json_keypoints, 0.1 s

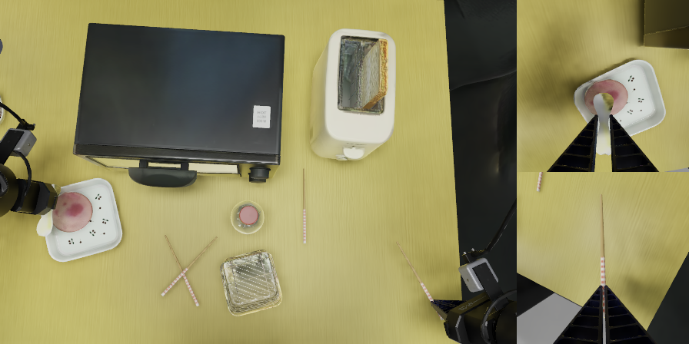R 173 -359 104, 15 33 -93, 33 -91 -27, 5. L 362 372 90, 5 -9 -99, -14 -99 8, 17. Camera 300 3 872, 15 -4 -99, 0 -100 4
{"right": {"points": [154.5, -398.5, 215.5, 168.4, -347.8, 106.9, 176.7, -370.4, 100.3]}, "left": {"points": [356.1, 382.7, 209.3, 359.0, 353.4, 91.4, 364.2, 390.1, 88.3]}}

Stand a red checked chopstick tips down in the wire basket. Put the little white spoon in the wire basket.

{"right": {"points": [162.5, -395.1, 224.8, 173.8, -346.1, 115.4, 180.1, -364.3, 109.7]}, "left": {"points": [351.5, 370.0, 216.3, 356.3, 349.4, 97.8, 358.4, 369.2, 96.1]}}
